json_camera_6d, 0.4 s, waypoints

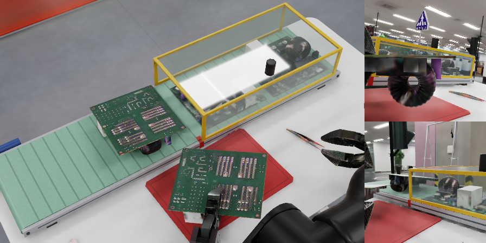R 342 58 1253, -92 -15 35, 16 68 71, 44. L 83 166 1213, 23 -73 64, 13 68 72, 2. Camera 1128, 0 -65 -76
{"right": {"position": [0.342, 0.058, 1.253], "rotation": [0.349, -0.714, 0.607, 0.157, 0.683, 0.713], "gripper": 0.044}, "left": {"position": [0.083, 0.166, 1.213], "rotation": [0.964, 0.083, -0.255, 0.132, 0.680, 0.721], "gripper": 0.002}}

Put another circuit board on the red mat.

{"right": {"position": [0.342, 0.059, 1.254], "rotation": [0.349, -0.715, 0.606, 0.159, 0.683, 0.713], "gripper": 0.043}, "left": {"position": [0.112, 0.168, 1.242], "rotation": [0.946, 0.120, -0.302, 0.137, 0.695, 0.706], "gripper": 0.000}}
